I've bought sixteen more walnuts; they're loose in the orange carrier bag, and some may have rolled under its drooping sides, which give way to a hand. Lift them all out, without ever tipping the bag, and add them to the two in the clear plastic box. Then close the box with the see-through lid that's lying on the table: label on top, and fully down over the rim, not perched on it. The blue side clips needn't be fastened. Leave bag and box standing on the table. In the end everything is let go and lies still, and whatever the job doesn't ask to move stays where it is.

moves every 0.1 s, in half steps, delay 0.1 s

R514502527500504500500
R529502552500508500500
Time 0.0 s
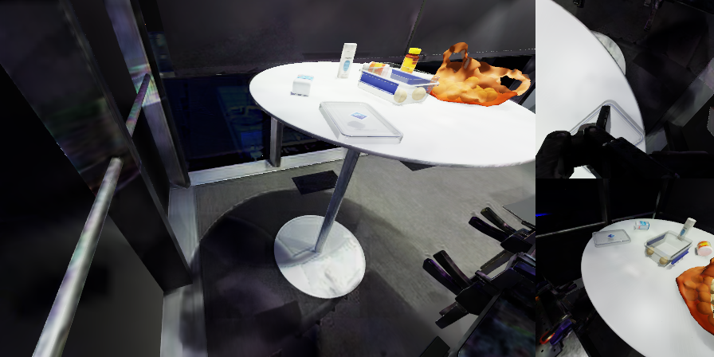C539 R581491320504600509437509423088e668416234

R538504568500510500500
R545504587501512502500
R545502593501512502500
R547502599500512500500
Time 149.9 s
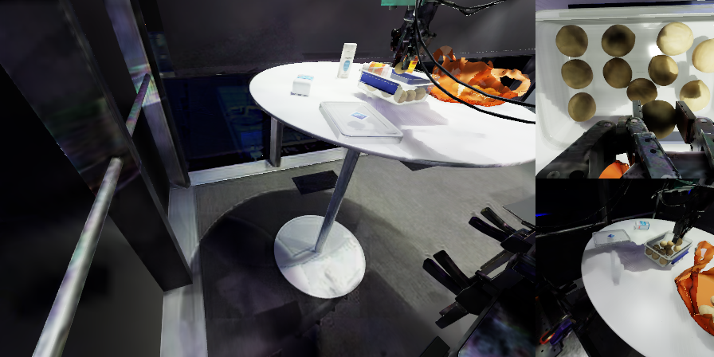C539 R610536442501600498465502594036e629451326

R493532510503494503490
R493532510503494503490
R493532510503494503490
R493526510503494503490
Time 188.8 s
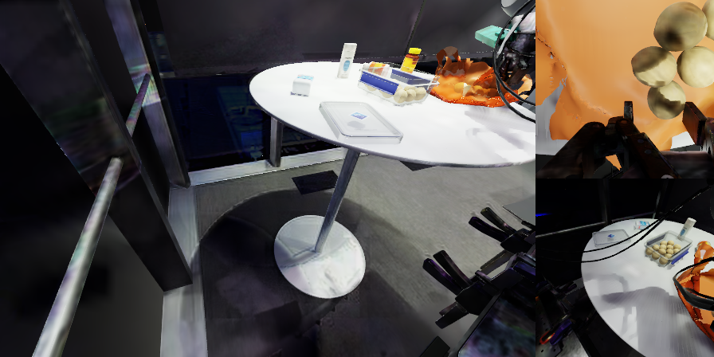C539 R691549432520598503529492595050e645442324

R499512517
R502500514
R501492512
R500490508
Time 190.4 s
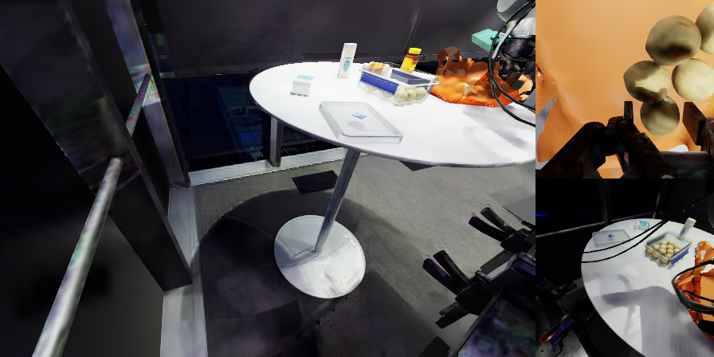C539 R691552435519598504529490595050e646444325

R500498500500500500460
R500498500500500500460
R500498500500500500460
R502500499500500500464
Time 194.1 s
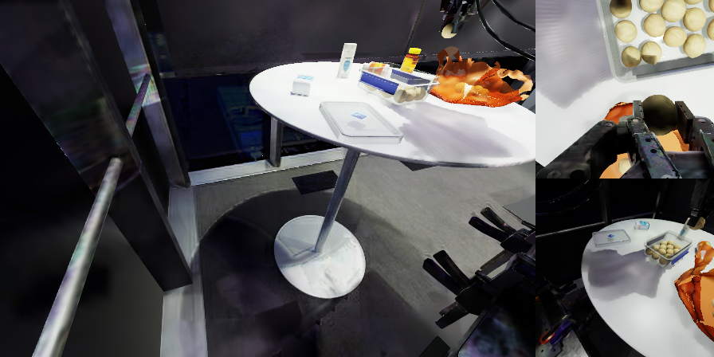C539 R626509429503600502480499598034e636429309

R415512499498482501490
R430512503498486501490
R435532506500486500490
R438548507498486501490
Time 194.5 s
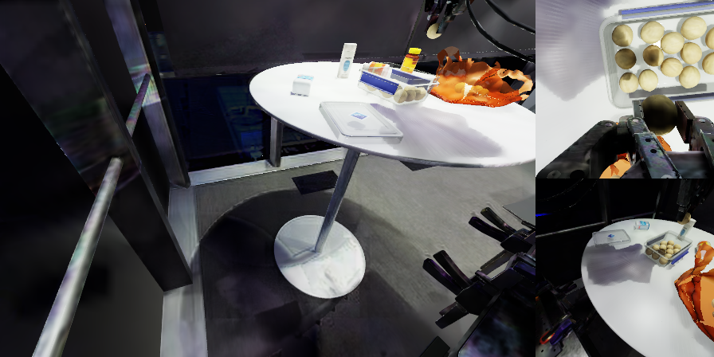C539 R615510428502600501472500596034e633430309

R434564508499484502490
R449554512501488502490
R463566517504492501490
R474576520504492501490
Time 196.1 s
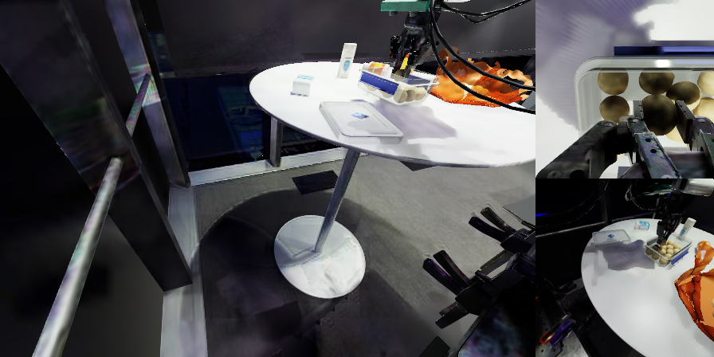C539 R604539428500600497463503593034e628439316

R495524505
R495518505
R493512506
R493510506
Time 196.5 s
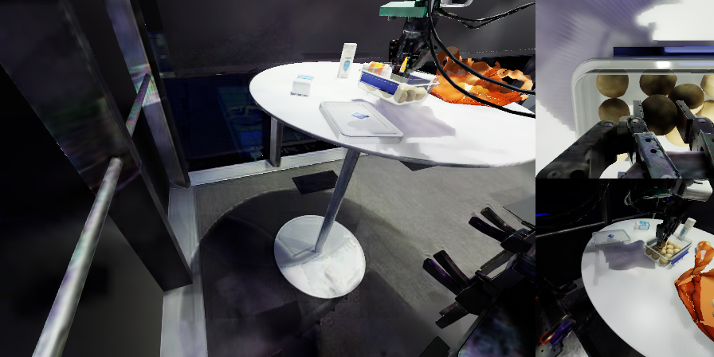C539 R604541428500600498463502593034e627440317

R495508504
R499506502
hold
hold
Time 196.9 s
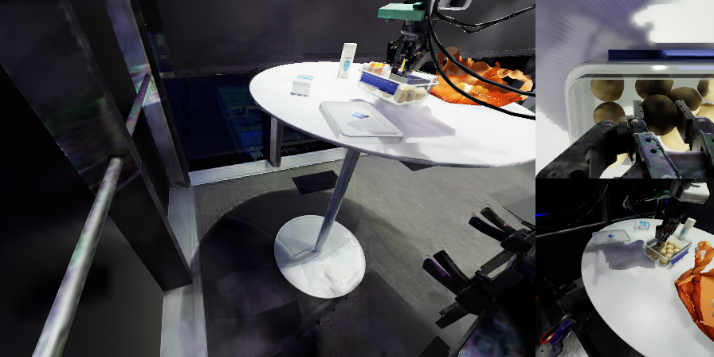C539 R603542429500600499463500593034e627440317

hold
hold
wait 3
R499498498499500498523
R499498498499500498523
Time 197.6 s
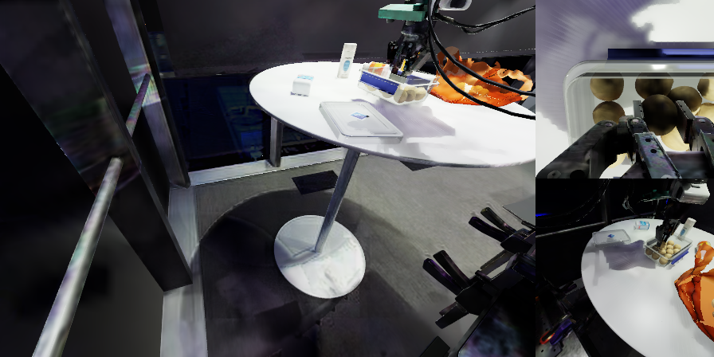C539 R604543429499600500463500593034e627440317

R499498498499500498523
R500498500499500498516
R500498500499500498507
hold
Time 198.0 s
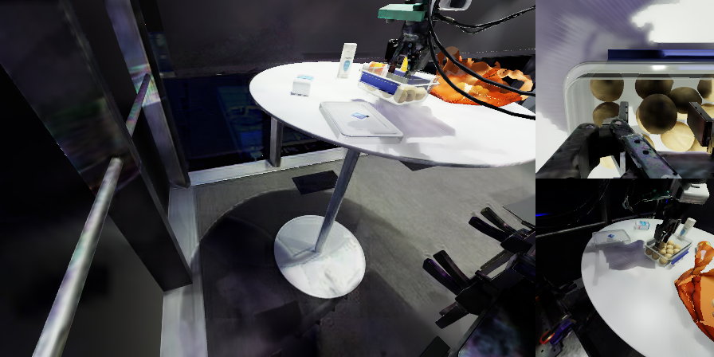C539 R603543429499600500463500593057e627440317

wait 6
R503458497
R504416499
R510372499500490500500
R518344499502482499500
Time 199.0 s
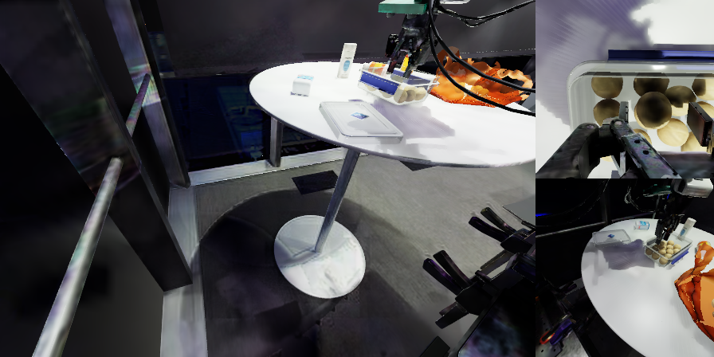C539 R603537429500600499461501592057e628438316

R549346499502468499500
R579362499500456500500
R600408501498454501500
R607446503498454501500
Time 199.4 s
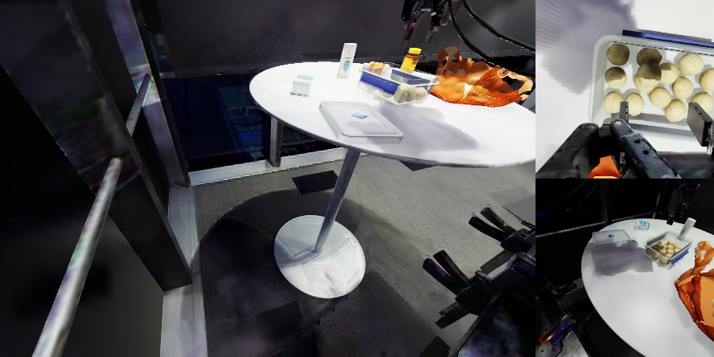C539 R608514429501600500448500585057e632433312

R599476503498460501500
R594494503500458500500
R592502501500458500500
R581502498500460500500
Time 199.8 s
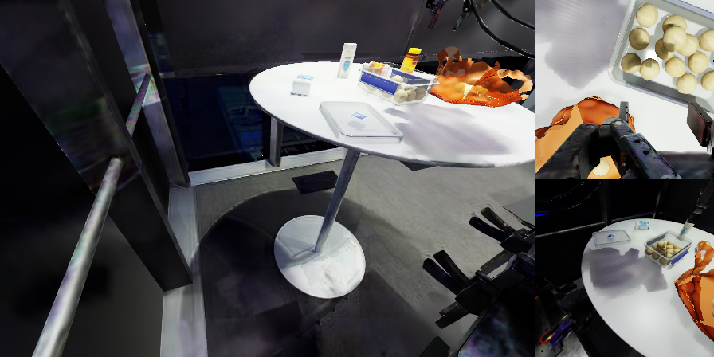C539 R624509430501600500432500573057e637431311

R584502495499460502500
R588502494499456502500
R578502490499462502500
R583502491501460502500
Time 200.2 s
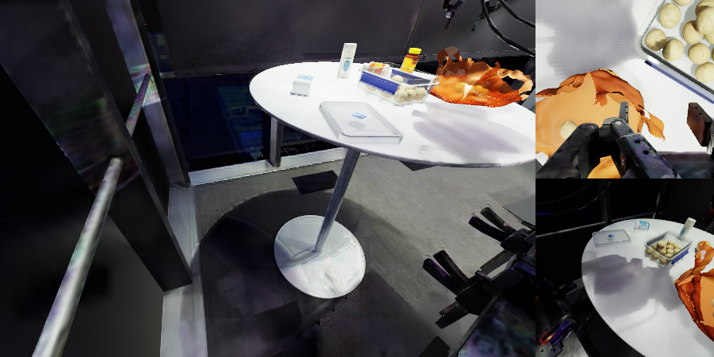C539 R637509432501600500419501559057e641431312

R585502491501458502500
R572502490501460502500
R579502492501460502500
R581502494501458502500
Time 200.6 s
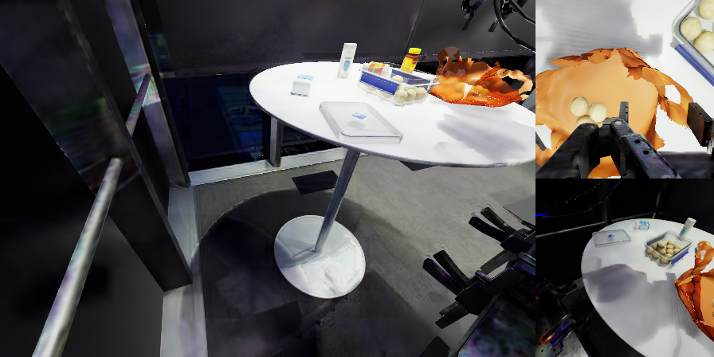C539 R649509432501600500410501543057e645431313

R573502494501462502500
R578508497501460502500
R582512498501458502500
R577514499501460502500
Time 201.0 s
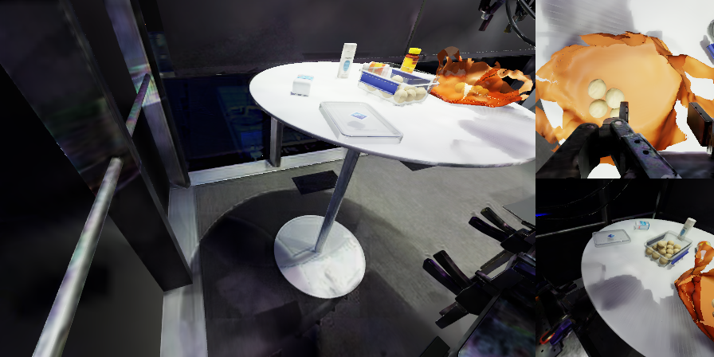C539 R661509432500600499403500525057e649431313

R578530503500460500500
R576548505500460500500
R574558510502460499500
R562578514502462501500
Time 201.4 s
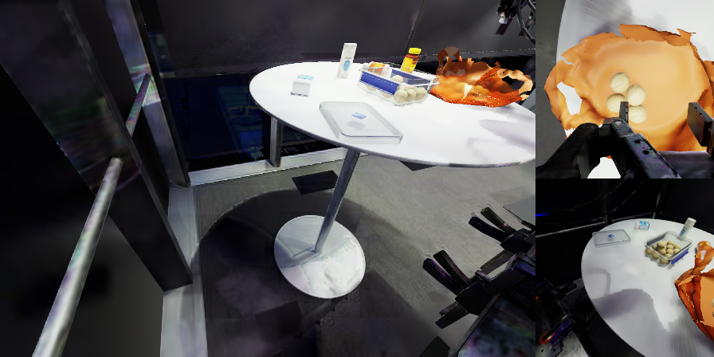C539 R673511431500600498400500507057e653431314

R550592515504464501500
R539602514504464501500
R527582513504472501500
R516582512504478501500
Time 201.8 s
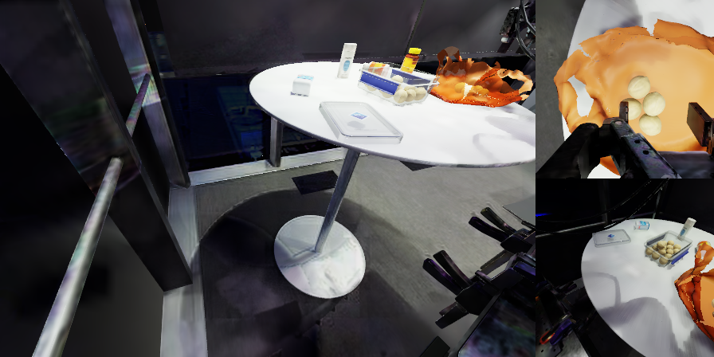C539 R681523431500600497400500490057e656434317

R510584512506482500500
R505592511506482500500
R504582507506486500500
R504576507504490501500
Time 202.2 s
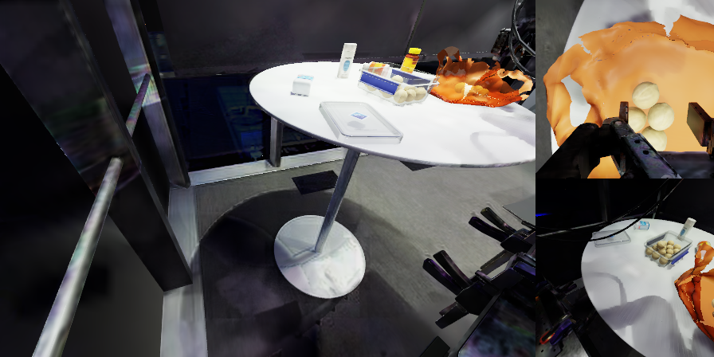C539 R682534432500600498402500482057e657437320

R504566507504494501500
R504558507506496500500
R505550509506496500500
R504544507506496500500
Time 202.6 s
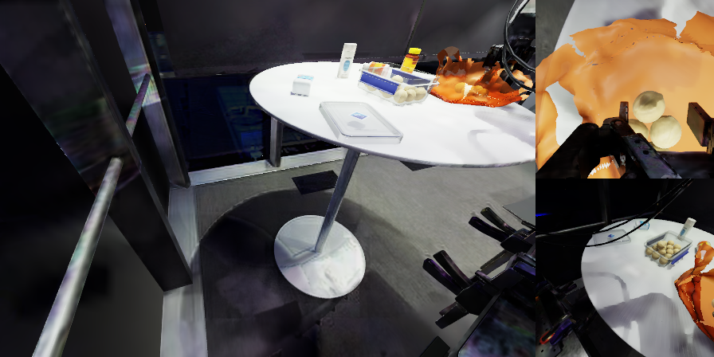C539 R682543432500600497402500479057e657439322

R506538507506498500500
R506534507506498500500
R504532507505498503500
R504530507505498503500
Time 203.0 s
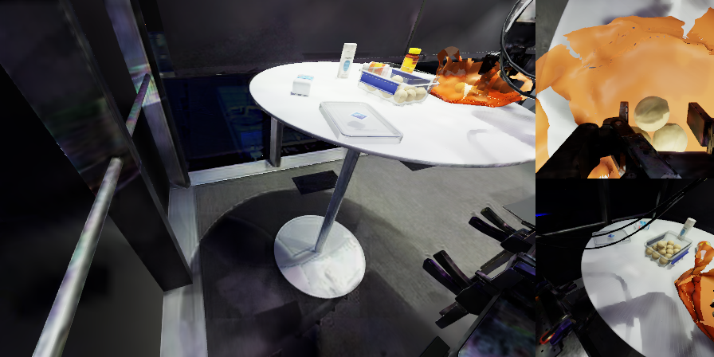C539 R682547432501600497402500479057e657441323

R504530507505498503500
R505526509507498502500
R503520510507498502500
R502516508507498502500
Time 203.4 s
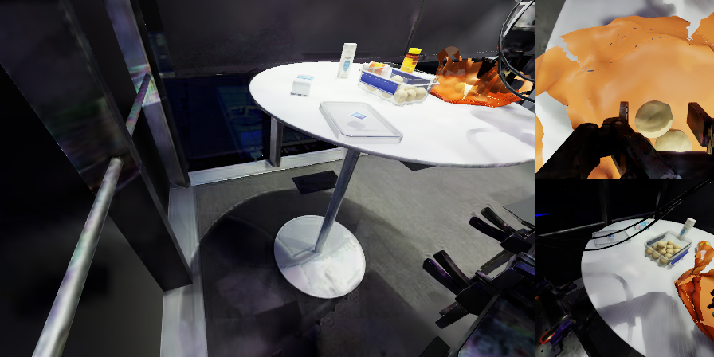C539 R682550431501600497402500479057e657442323

R502512508505498503500
R502512508505498503500
R502512508505498503500
R502512506
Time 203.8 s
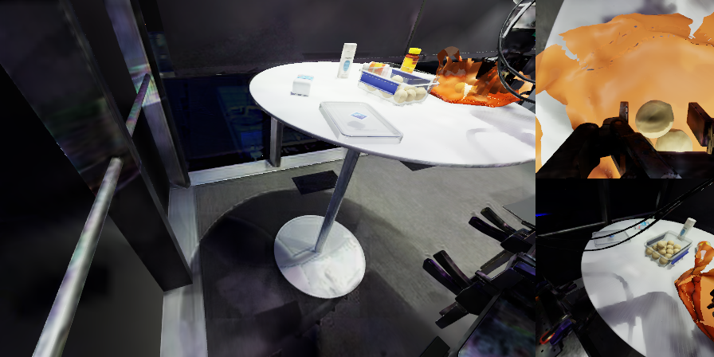C539 R682550432501600498402500479057e657442324

R501508502
R498504501
hold
R496498501
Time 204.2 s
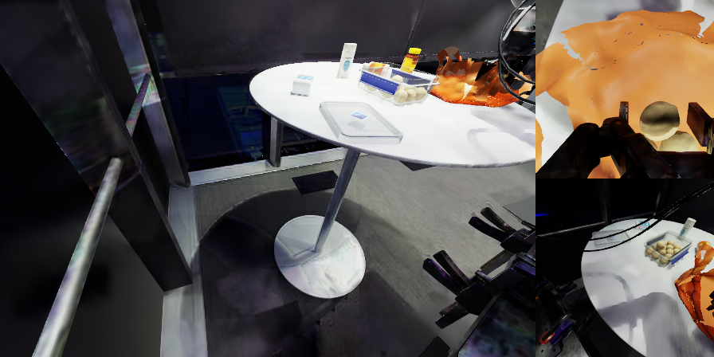C539 R683552432500600499402500478057e658442324

hold
hold
hold
hold
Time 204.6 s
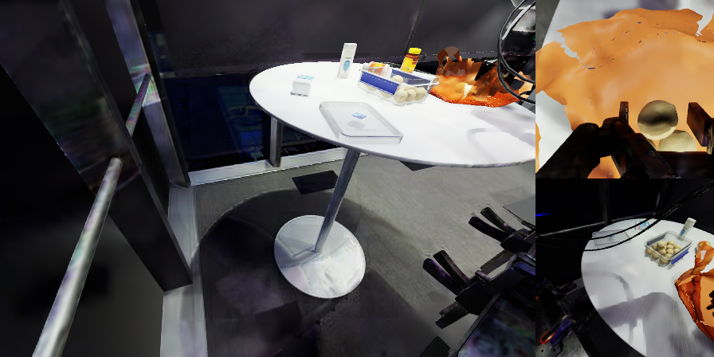C539 R683552432500600500402500478057e658442324

R500498500500500500460
R500498500500500500460
R500498500500500500460
R500498500500500500460
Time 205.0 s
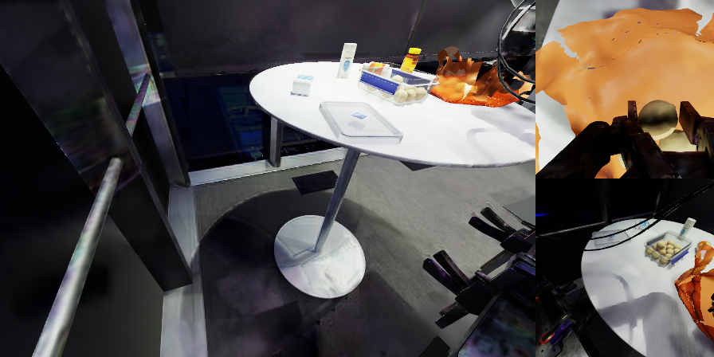C539 R683552432500600500402499478040e658442324

R500498500500500500465
R500498500500500500465
R500498500500500500465
hold
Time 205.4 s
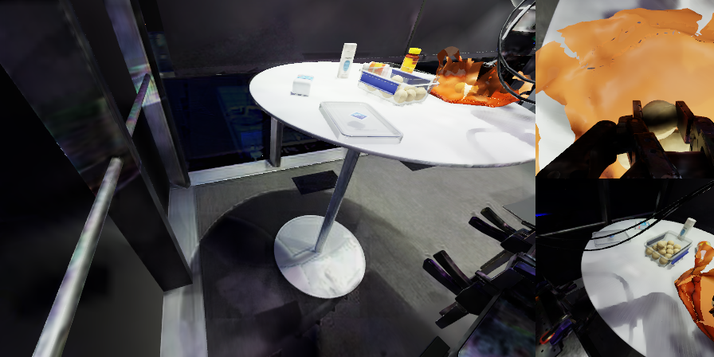C539 R683552432500600500402499478035e658442323

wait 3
R500458500
R500418500
R499376498500506500490
R500350492498514499490
R491342490496524499490
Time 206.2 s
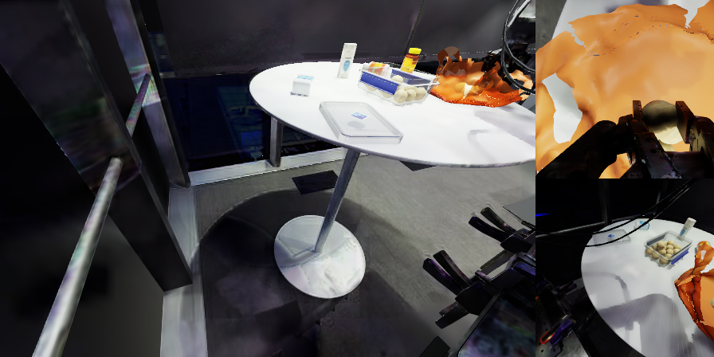C539 R682541434499600502402499478035e658439321

R482346488495534497490
R453366495495542497490
R425386498495546495490
R409424503493546496490
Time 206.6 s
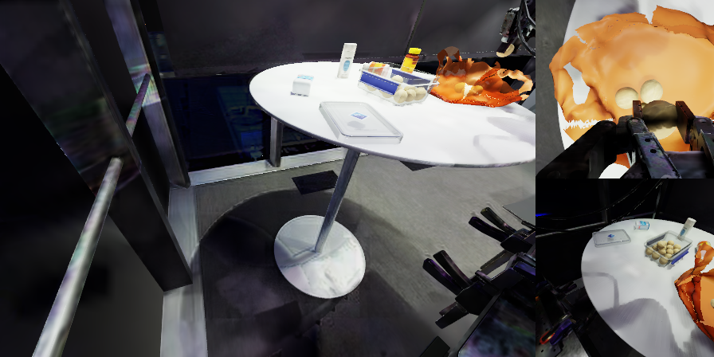C539 R678518434497600503400498492035e656433316

R404454504493544496490
R410476505492542494490
R444490501494532493490
R445496503495532495490
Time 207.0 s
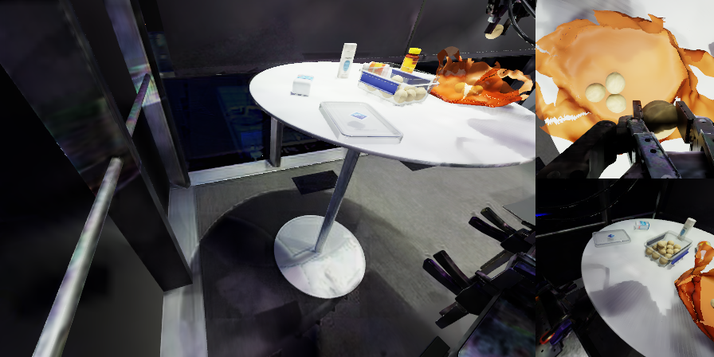C539 R662509435497600502401497510035e651432314

R443500504495534495490
R429502506495538495490
R443504506495530495490
R436504508495530495490
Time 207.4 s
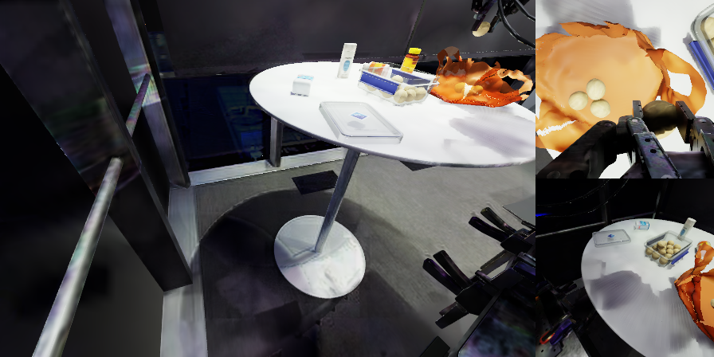C539 R652508435498600502403497523035e648432314

R432506511495534495490
R423508513495540495490
R443508512495532495490
R437508512495532495490
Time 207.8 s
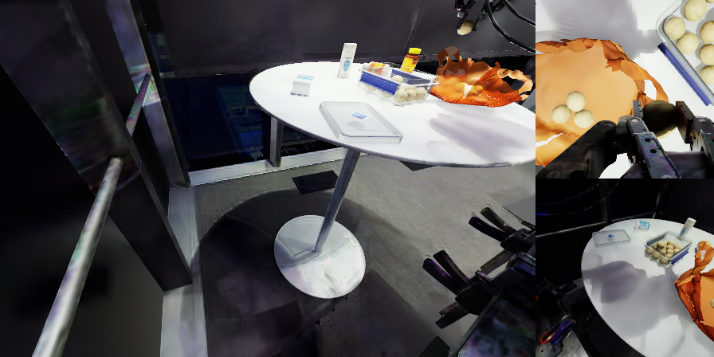C539 R641508436498600502407497536035e644433315

R435508512495534495490
R423508513495538495490
R441508512495530495490
R435510514496530495490
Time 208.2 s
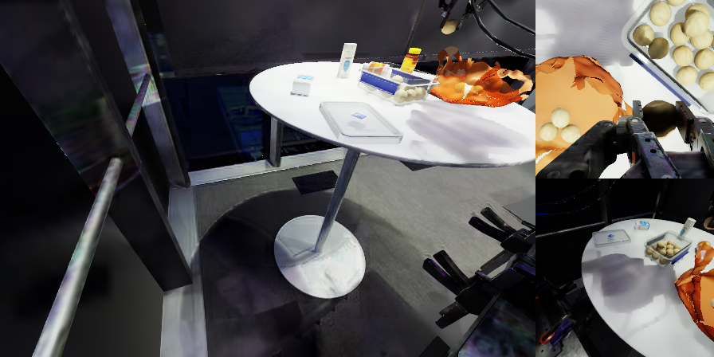C539 R630508437497600502412497548035e641435316

R432512515496532495490
R421512516496536495490
R441512512494528493490
R439526513494528493490
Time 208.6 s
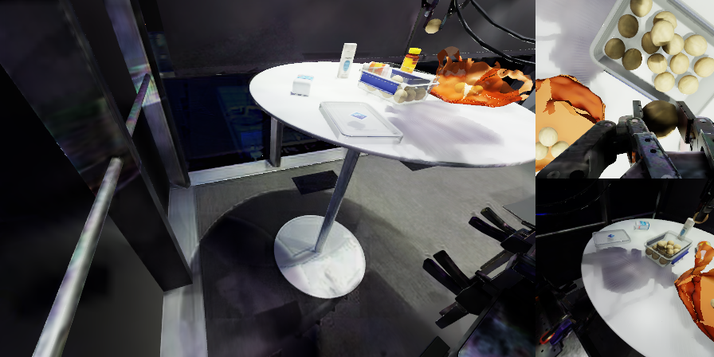C539 R618508438497600502419497558035e637438318

R440538515496530493490
R432550517496534495490
R438570515496534495490
R450584516496534495490
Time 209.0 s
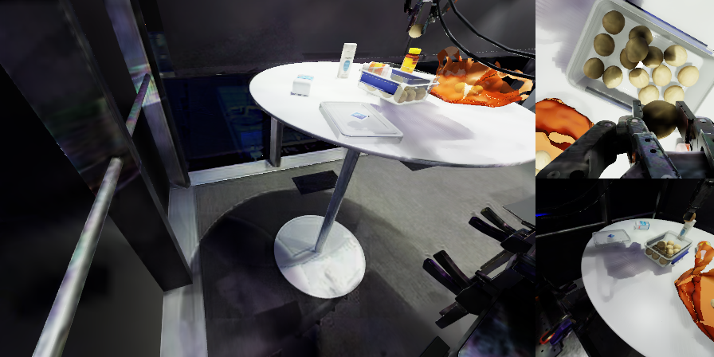C539 R608512439497600500426498567035e633442321

R462596519498532494490
R480602518500528494490
R490606517500522494490
R499602511501518496490
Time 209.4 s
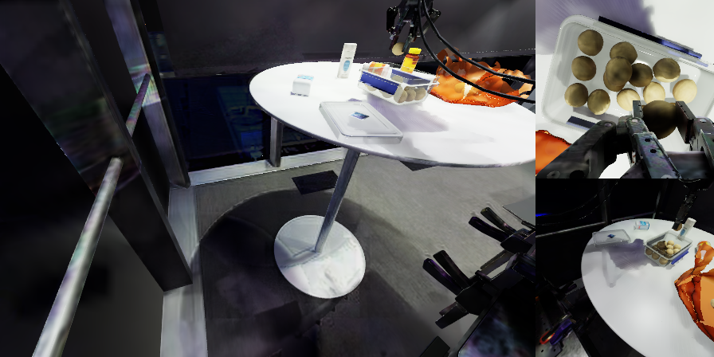C539 R602525440498600499434499575035e629447324

R502580506501516496490
R505568503501512496490
R504558501501510496490
R504552499501508496490
